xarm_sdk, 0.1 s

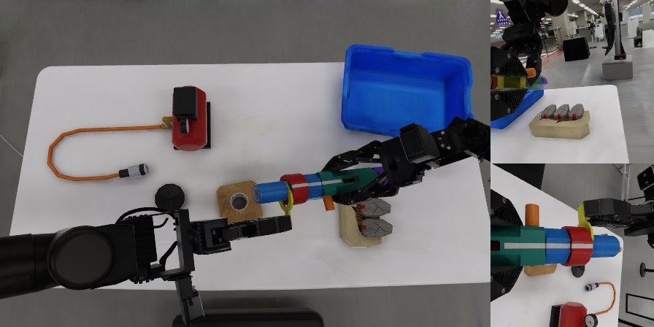R 439 -163 202, -16 78 -61, 98 19 0, 46. L 361 -62 235, 17 -92 -34, 9 36 -93, 14. Camera 302 -1 849, 27 1 -96, 0 -100 -1
right.set_servo_cartesian([438.5, -162.9, 202.1, -179.9, -52.6, 101.2])
right.set_gripper_position(375)
left.set_servo_cartesian([361.0, -62.0, 235.3, -110.4, 8.5, -172.6])
left.set_gripper_position(112)

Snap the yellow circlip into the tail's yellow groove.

right.set_servo_cartesian([438.5, -163.2, 201.9, -180.0, -52.6, 101.2])
right.set_gripper_position(286)
left.set_servo_cartesian([369.0, -61.5, 236.4, -110.5, 8.8, -172.3])
left.set_gripper_position(0)
